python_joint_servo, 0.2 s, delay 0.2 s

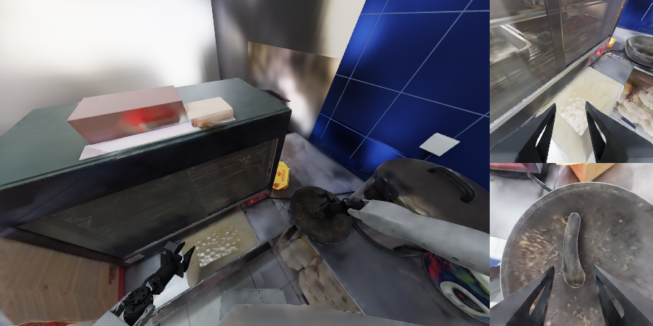R joints -42 -69 83 89 -61 -22 14, 516 -376 117, 35 36 -87, 62 -78 -7, 61. L joints -57 44 7 -126 32 6 -1, 304 309 213, 81 -30 -50, -34 -94 0, 49. Torso joints -38. Base. Camera 157 61 892, 69 0 -72, 0 -100 0
right.servo_j([-0.736, -1.209, 1.441, 1.557, -1.060, -0.392, 0.249])
right.gripper.move(0.061)
left.servo_j([-1.004, 0.762, 0.127, -2.192, 0.560, 0.101, -0.016])
left.gripper.move(0.049)
torso.move(-0.038)
base.move(0.000, 0.000, 0.000)

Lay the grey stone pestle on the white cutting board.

right.servo_j([-0.721, -1.116, 1.449, 1.454, -1.057, -0.360, 0.243])
right.gripper.move(0.063)
left.gripper.move(0.050)
